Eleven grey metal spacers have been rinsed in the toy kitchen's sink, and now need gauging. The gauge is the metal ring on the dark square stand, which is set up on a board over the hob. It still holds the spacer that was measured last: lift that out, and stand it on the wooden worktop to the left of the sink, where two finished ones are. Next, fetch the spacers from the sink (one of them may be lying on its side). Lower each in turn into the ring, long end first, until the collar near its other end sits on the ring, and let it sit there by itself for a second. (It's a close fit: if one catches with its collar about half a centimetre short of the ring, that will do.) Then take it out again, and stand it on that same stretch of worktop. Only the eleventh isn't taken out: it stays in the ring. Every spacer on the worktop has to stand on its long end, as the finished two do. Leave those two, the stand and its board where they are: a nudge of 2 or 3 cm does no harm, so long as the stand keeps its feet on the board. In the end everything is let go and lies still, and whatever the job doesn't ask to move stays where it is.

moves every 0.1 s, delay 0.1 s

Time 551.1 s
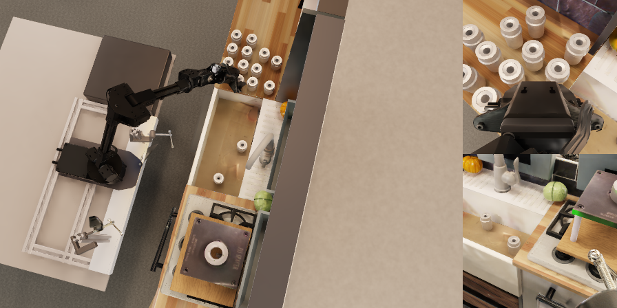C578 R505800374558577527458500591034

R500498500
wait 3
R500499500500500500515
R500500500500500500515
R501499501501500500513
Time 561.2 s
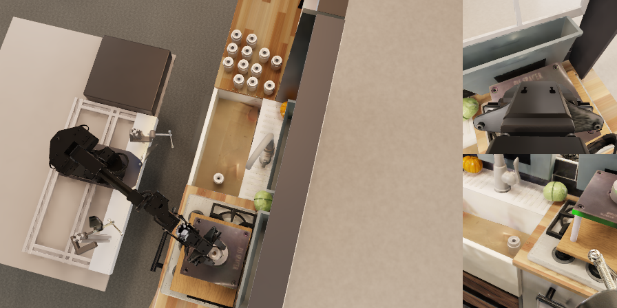C578 R488761243555572458561500579034

R500517503503499503490
R500519503503500503490
R499520503503500503490
R498522503502499504490
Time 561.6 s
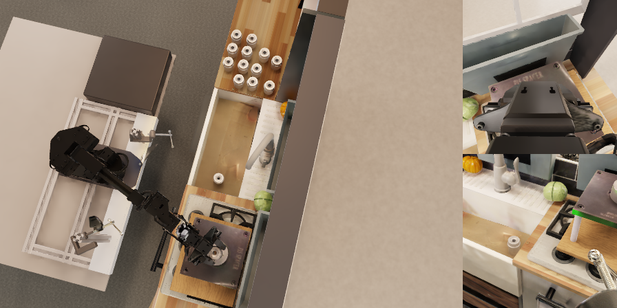C578 R489761243557570457561499579034

R498526503502499504490
R498527504502500504490
R498523504502500504490
R498518504502499505490
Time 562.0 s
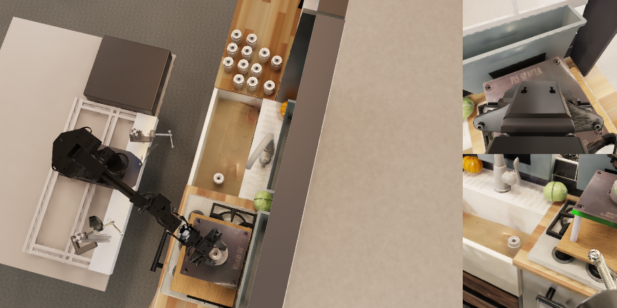C578 R489766243557570457562499579034

R497515505502498505490
R497515504502499505490
R498515504503499505490
R498514504502498505490
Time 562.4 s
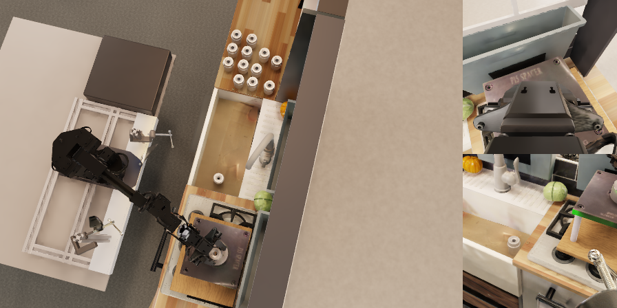C578 R489766243557570456562499579034

R498514505503499504490
R498512504502499504490
R498511503502499504490
R498509503502500503490
R498506502
R499506502
R499504502
R499504502
R499504501
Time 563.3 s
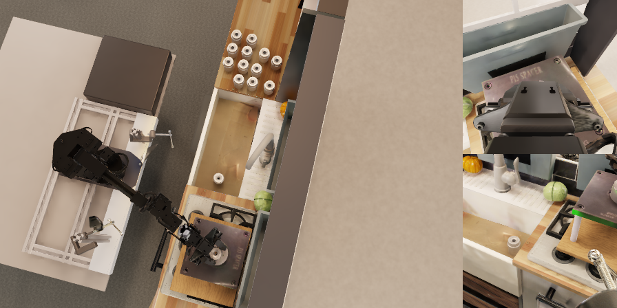C578 R489767243556570456561500579034

R499503501
R499503501
R499503501
R499503501
R499502500
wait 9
R500501501500500500517
R500501501500500500517
R499502500500500500515
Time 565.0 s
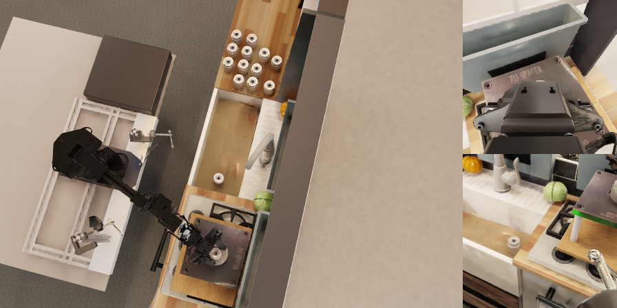C578 R488769244554573458561501580047

R502496498
R502496497
R502496497
R501497497
R503494496500501499500
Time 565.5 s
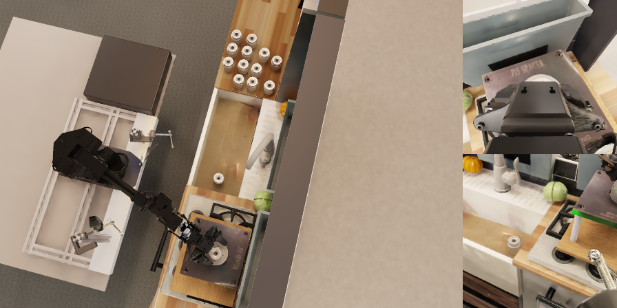C578 R488769244555572458560501580049

R504491495
R504490494501501501500
R504491495
R504491494501501500500
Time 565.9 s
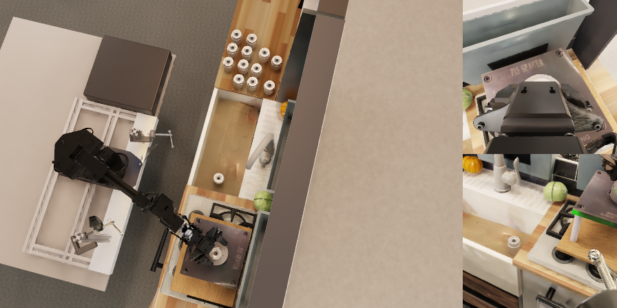C578 R488769244552575460560501580049

R504491495
R505491495
R504490495
R503491495
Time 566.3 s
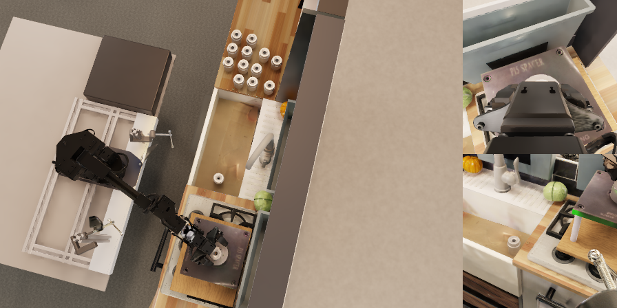C578 R489769244550577461561501580049

R503491495
R504491496
R503492496
R501493498
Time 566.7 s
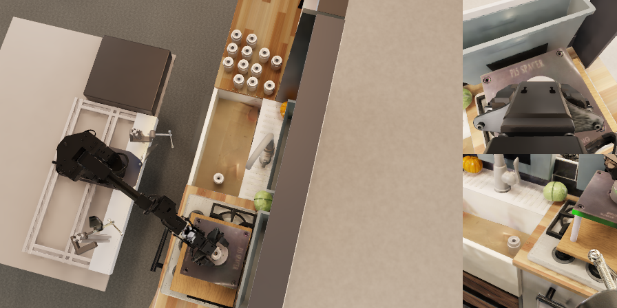C578 R489769243550577461561501580049

R501494499
R501496499
R500496499
R500497499
R500497499
R500498500
R500498500
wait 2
R500499500500500500460
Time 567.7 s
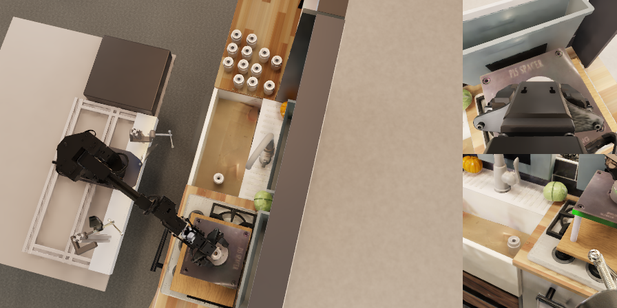C578 R489769243550577461561500579049

R500499500500500500460
R500499500500500500464
R501499501500500500467
R501499501500500500467
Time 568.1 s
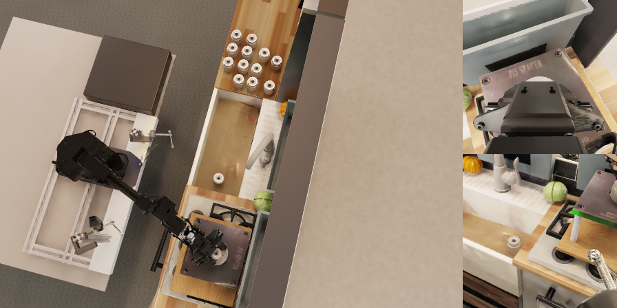C578 R489769243550577461561500579034

R500500500500500500467
R502488501499499499490
R503476501498499498490
R503472501498499498490
R503469501497498497490
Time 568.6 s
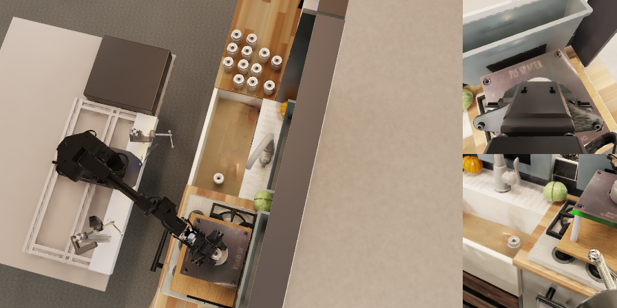C578 R489767243549579462561500579034

R503467505497498497490
R502467509498498497490
R503475530497494497490
R504484550497490497490
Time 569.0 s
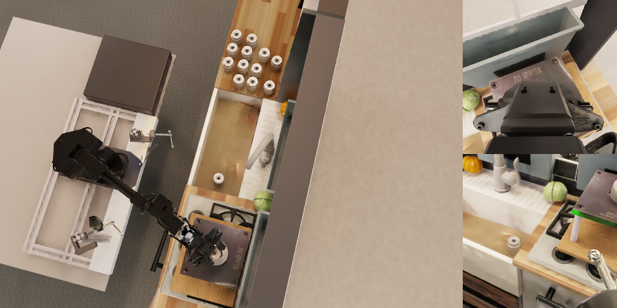C578 R488758244549578462562500579034

R507498569498485498490
R510507579498482498490
R509511581498479497490
R508513582499477497490
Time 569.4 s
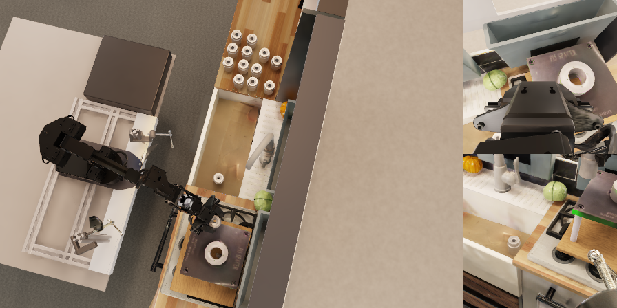C578 R489761266554578469550500587034

R506512580499477497490
R506514581499476498490
R505514582499475498490
R504515583499474498490
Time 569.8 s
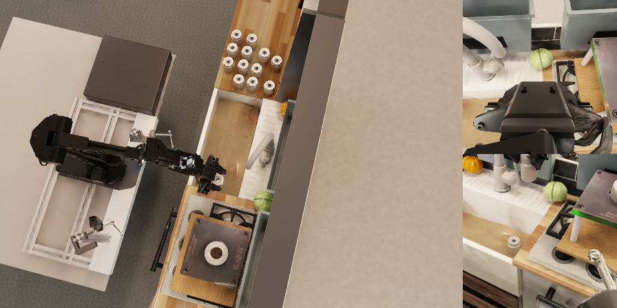C578 R491767293561578484527499596034

R502516583499474498490
R502518582499474499490
R500520582500474500490
R500520582500475499490
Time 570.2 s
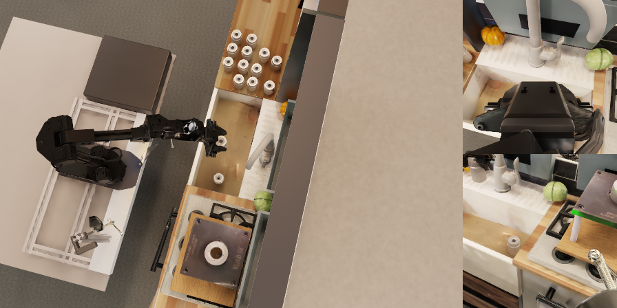C578 R493774320564577502498500600034

R500518583500476499490
R499517583500476499490
R498518582501478499490
R497519578500481499490
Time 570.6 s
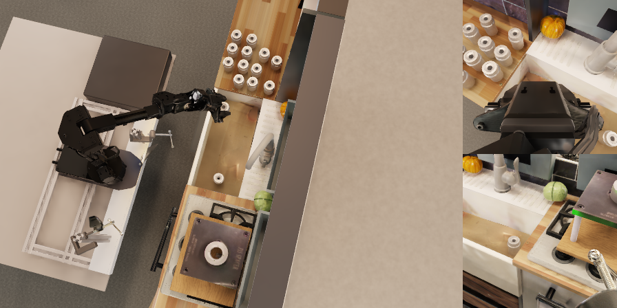C578 R495783351560577521469499595034

R497520572500483498490
R495522567501485498490
R494524550501488499490
R494525537500490499490
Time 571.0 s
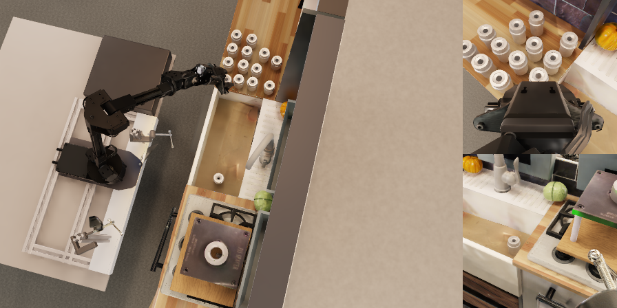C578 R496790371558577529456500590034

R495522520500494500490
R495519512500496500490
R495509509500497499490
R495502508501497499490
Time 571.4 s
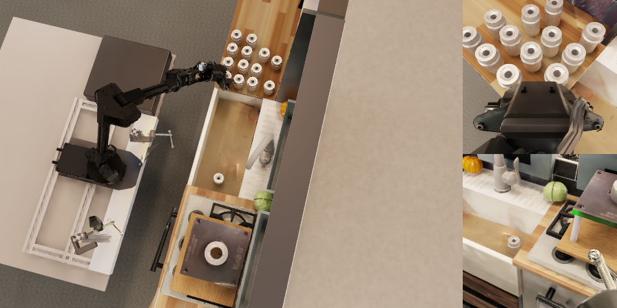C578 R496799375556577530453500588034

R494498509501496499490
R494498509501496499490
R494498508501497499490
R494498508501497499490
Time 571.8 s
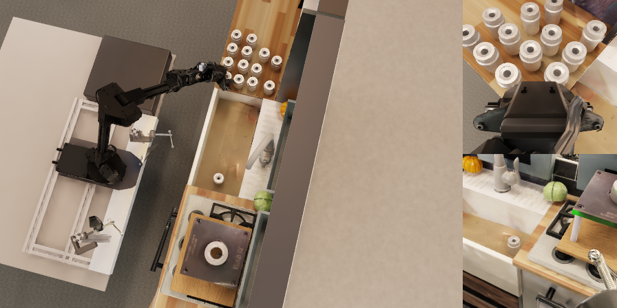C578 R496799376556577531452500588034

R496498507
R497498504
R499498502
hold
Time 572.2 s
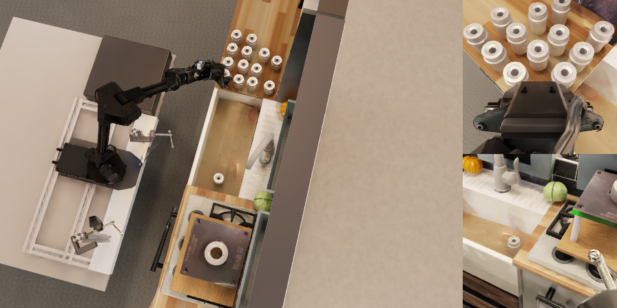C578 R495799377555577532451500587034

hold
R500499500500500500515
R500499500500500500515
R500499500500500500513
hold
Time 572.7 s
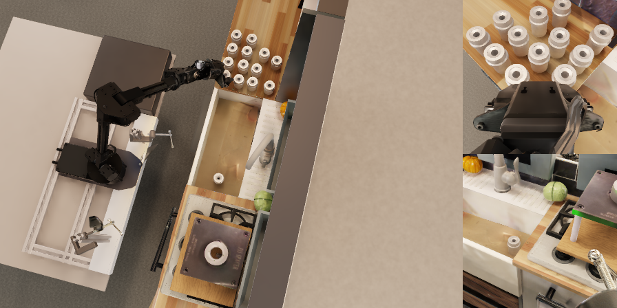C578 R495798378556576533450499587046

R499503500
R500502499
R500502499
R500492498500502501500
R499481498500503502500
R500477485499507501500
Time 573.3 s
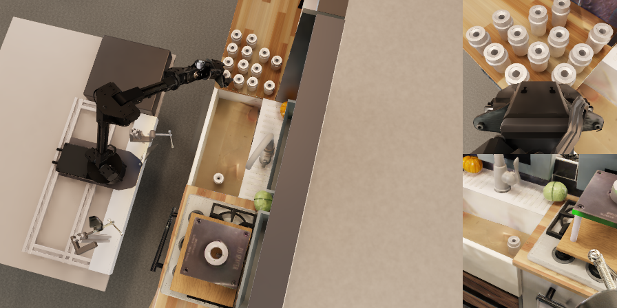C578 R494796377555578531452499588047

R501477472499511499500
R501490458499517499500
R500504446499522500500
R500513440498525501500
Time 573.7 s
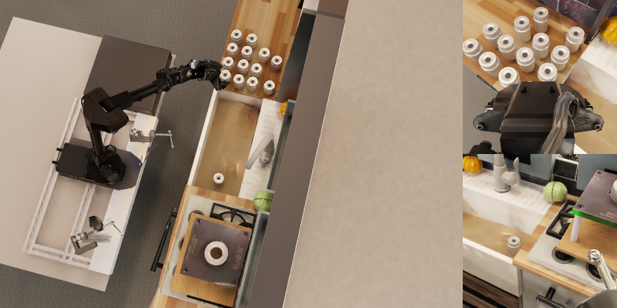C578 R492791367561576521468499595047

R502515436497529501500
R502516433497533501500
R500517432497535501500
R499517431497537501500
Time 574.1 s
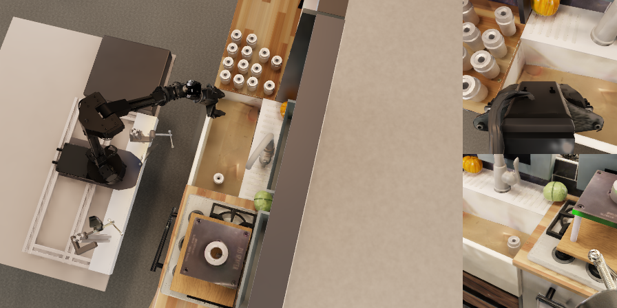C578 R491797348564577497504501600047

R498517431498537501500
R497518428498537501500
R496519426497538501500
R495522427497535502500
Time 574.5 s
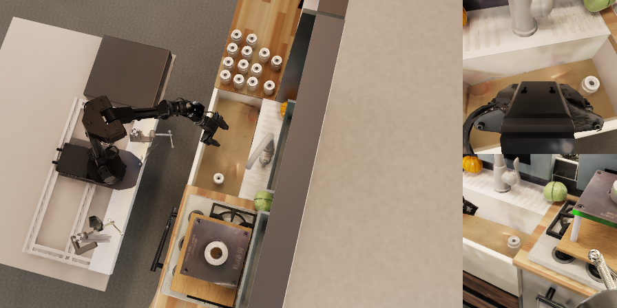C578 R490801325556576467550501587047

R494523429498531503500
R496526442498524502500
R497528454499519501500
R497526473499511502500
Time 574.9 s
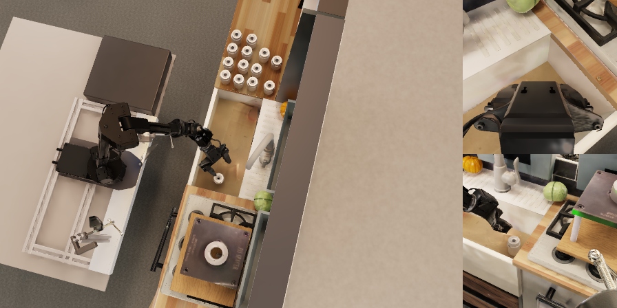C578 R490810304541576449577502564047

R497521484499507502500
R497513491500504501500
R499506492
R500502493
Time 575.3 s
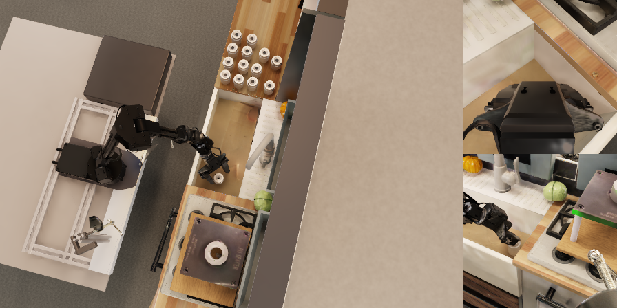C578 R488816300536576446581504559047

R499501493
R500501492
R500501493
R500501494
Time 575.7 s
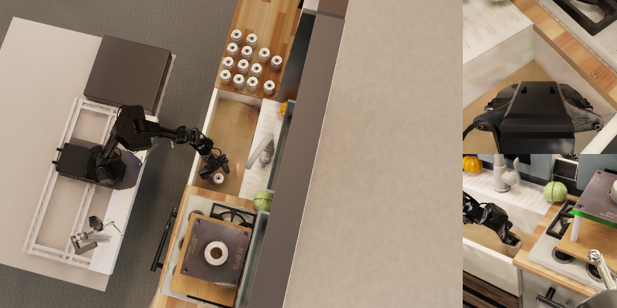C578 R488816299535576445581504558047

R500501497
hold
hold
hold
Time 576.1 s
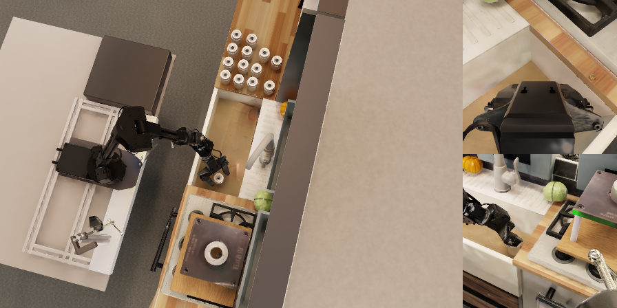C578 R488817298535576445582504557047

hold
R500506502
R501512504
R500515503
R499515503
R499509503
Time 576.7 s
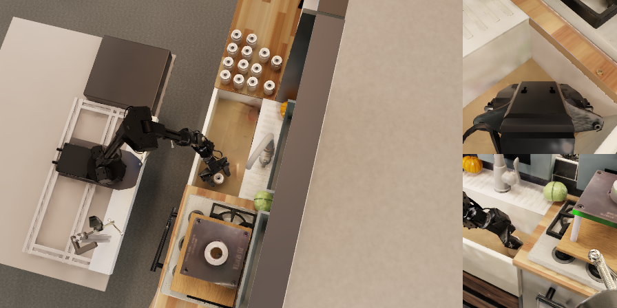C578 R489821298534576445583503556047

R500503503
R500500503
R501500503
R501500503
R500500503
R500499503
R500500502
hold
R500500501500499501460
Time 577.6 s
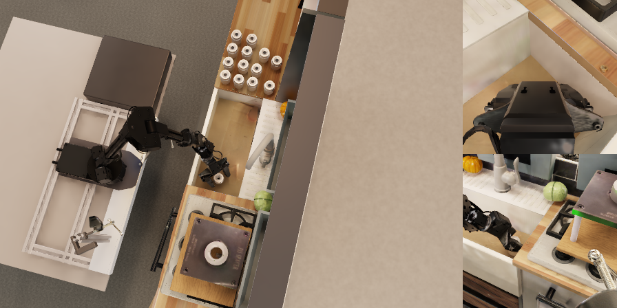C578 R489822298534576445583504556047

R500500501500499501460
R500499500500500500466
R500499500500500500467
R500500500500500500467
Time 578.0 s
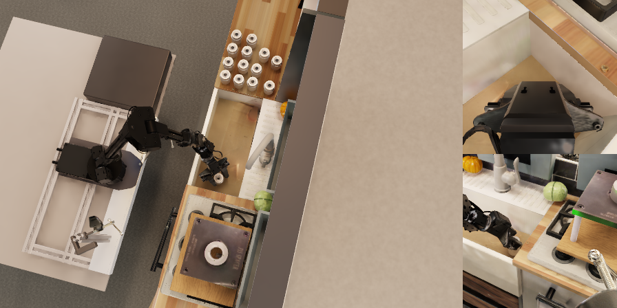C578 R489822298534576445583504556034

R501487498500501499490
R501475496500502499490
R501464496
R502457498499502497490
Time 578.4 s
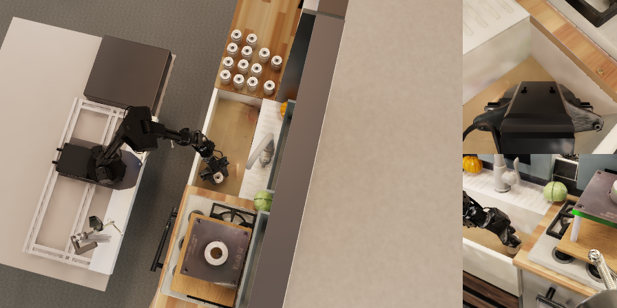C578 R489817299533577446582505557034

R500453495499501497490
R499450492
R497442482500498497490
R495437473500497497490
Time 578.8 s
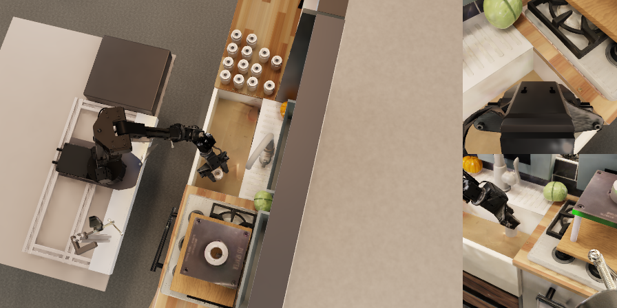C578 R489799298536577447579505561034

R492435463500498496490
R491436460500498496490
R491440457500498496490
R493443456501497495490
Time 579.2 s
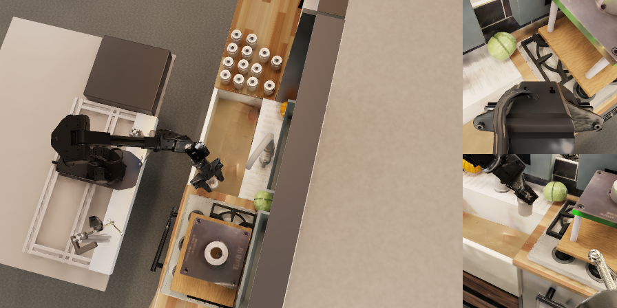C578 R485778286539578451572506569034

R496445454500497494490
R496449451499498494490
R498455446499498494490
R499459441499499494490
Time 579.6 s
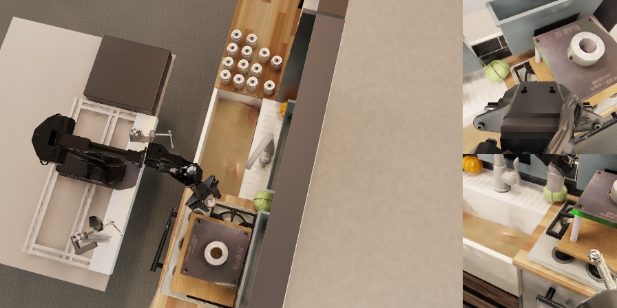C578 R485763273546578457565503576034

R502470436499500495490
R504482433499500497490
R503499443
R501510453499502499490
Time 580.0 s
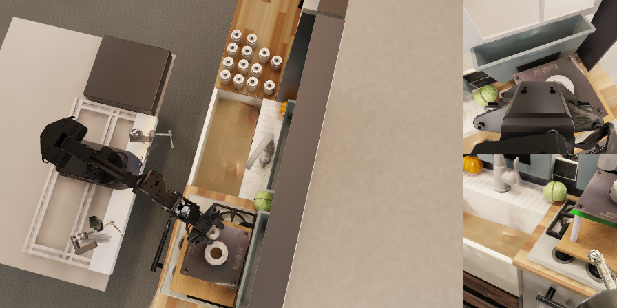C578 R488753253553575460560501580034

R499514472
R499511485
R498504494
R497502497
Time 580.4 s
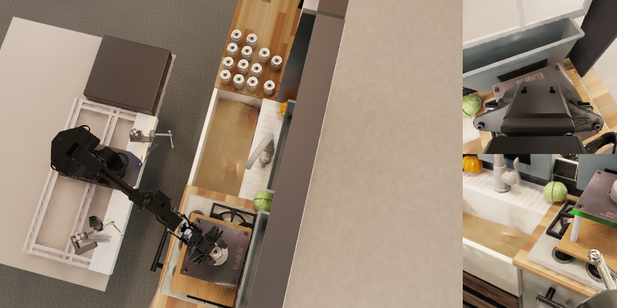C578 R489758244552575460560501580034

R497498496
R497498497
R497498497
R497498497
R498498497
R499499498
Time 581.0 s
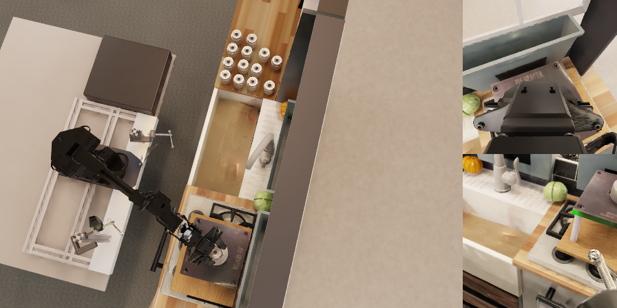C578 R489759243552575459561501579034

hold
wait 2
R501503501
R502507501
R501510501
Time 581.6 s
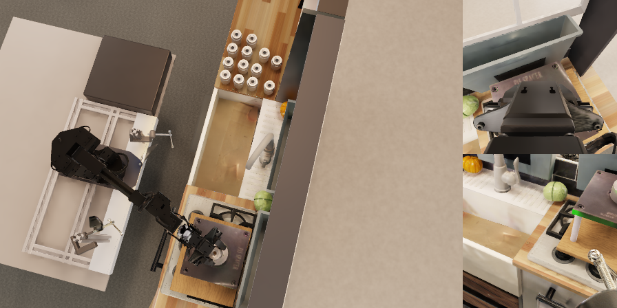C578 R489759243553574459561501579034

R500512502501500502490
R498515502502500503490
R499516502502500504490
R499516502502500503490
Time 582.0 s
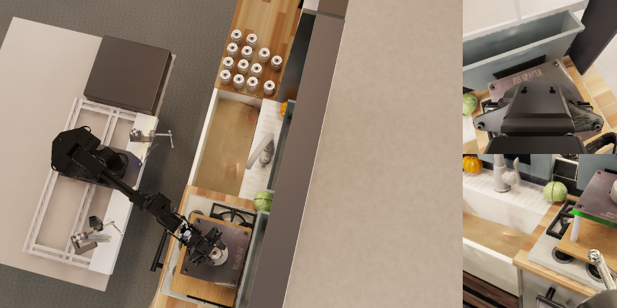C578 R489761243553574459561501579034

R499518502502500503490
R498522503502500504490
R497525503502500504490
R497525504502500504490
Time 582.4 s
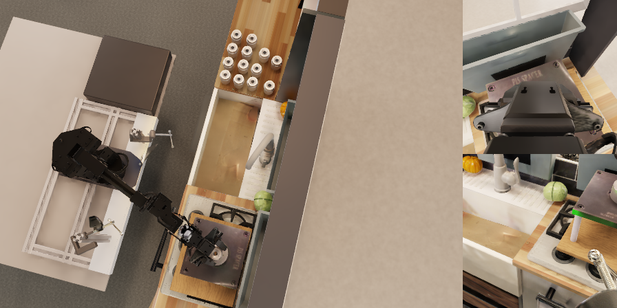C578 R489765243553573458561501579034

R497521504502500504490
R497514504502500504490
R497512504502499504490
R497511503502499504490
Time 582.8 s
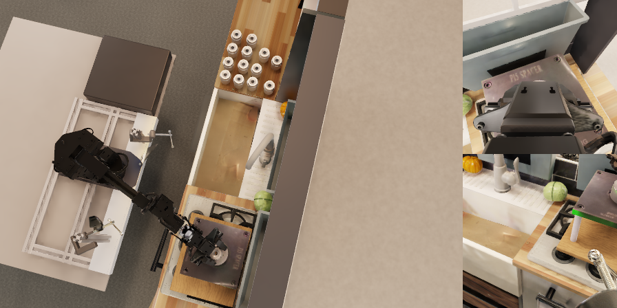C578 R489767243554573458561501579034

R497512504502500504490
R497511504502500504490
R497510504502499504490
R497510503502499503490
R498508503502500503490
R498508503502500502490
R498507502
R498506502
R498505502
R499504501
R499504501
R499504501
R499504501
R499503501
R499503501
R499503501
R499504501
R499503501
R499504501
R499503501
R499504501501500501517
R499503501501500501517
R499503501501500501515
R503497498
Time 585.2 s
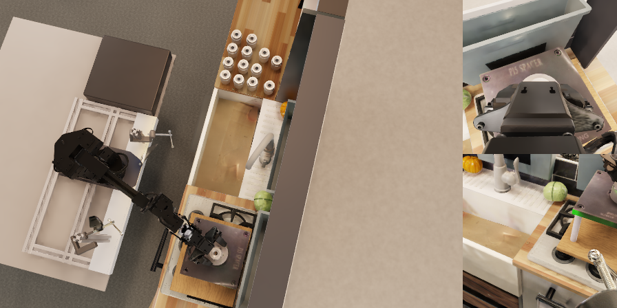C578 R488769244552575459561501579048

R502497498
R502498498
R502498499
R504486498498500498500
R505474497497499496500
R502463501497499495500
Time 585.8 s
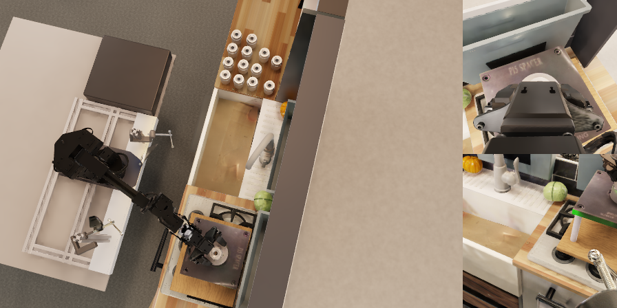C578 R487769244550577460561501579049

R498454504497500495500
R491454509496500494500
R487454512495500492500
R488463511496500493500
